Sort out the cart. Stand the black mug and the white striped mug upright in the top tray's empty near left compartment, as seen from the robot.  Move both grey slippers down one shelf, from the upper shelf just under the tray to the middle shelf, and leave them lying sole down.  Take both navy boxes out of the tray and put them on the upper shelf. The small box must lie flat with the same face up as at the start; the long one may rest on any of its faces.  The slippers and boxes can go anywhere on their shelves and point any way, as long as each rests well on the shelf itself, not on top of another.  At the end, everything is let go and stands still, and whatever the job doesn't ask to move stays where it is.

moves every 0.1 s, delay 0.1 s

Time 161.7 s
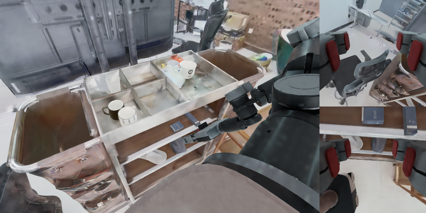C545 R543681376473586544585500552096e609551352 L348559204434535566558468575106e435563096 E455545

hold
hold
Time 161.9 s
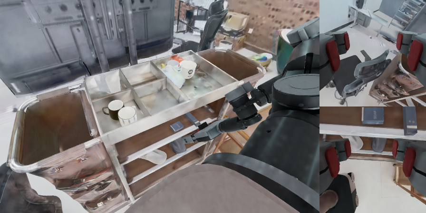C545 R543681376473586544585500552096e609551352 L348559204434535566558468575106e435563096 E455545

done
